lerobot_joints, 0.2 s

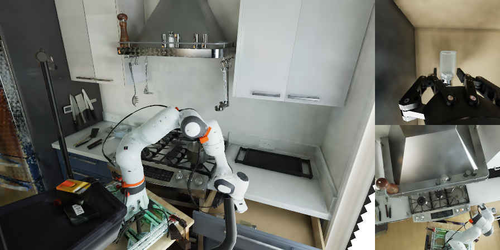R joints -42 51 -2 -113 18 153 10, 362 -359 -149, -7 20 -98, 94 33 0, 58. Camera -502 -835 857, 69 62 -38, 67 -74 0
{"j1.pos": -42.3, "j2.pos": 51.4, "j3.pos": -2.2, "j4.pos": -113.3, "j5.pos": 17.6, "j6.pos": 153.3, "j7.pos": 9.9, "grip.pos": 66}

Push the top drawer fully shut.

{"j1.pos": -42.1, "j2.pos": 51.2, "j3.pos": -2.4, "j4.pos": -113.1, "j5.pos": 17.5, "j6.pos": 152.8, "j7.pos": 10.1, "grip.pos": 66}
